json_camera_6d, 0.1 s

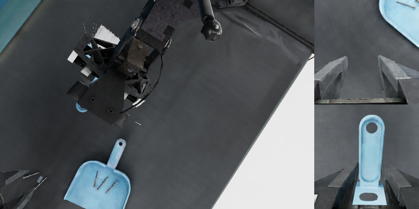R -124 -36 541, -56 32 77, -77 -55 -33, 24. L -265 157 542, 40 -26 88, 23 96 18, 34. Camera 713, 0 -11 -99
{"right": {"position": [-0.124, -0.036, 0.541], "rotation": [-0.317, 0.771, -0.552, -0.768, -0.551, -0.328], "gripper": 0.024}, "left": {"position": [-0.265, 0.157, 0.542], "rotation": [0.886, -0.125, -0.446, 0.226, 0.957, 0.181], "gripper": 0.034}}

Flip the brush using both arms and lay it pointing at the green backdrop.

{"right": {"position": [-0.107, -0.009, 0.507], "rotation": [-0.217, 0.736, -0.641, -0.690, -0.580, -0.432], "gripper": 0.000}, "left": {"position": [-0.227, 0.140, 0.486], "rotation": [0.817, -0.014, -0.576, 0.214, 0.936, 0.281], "gripper": 0.043}}
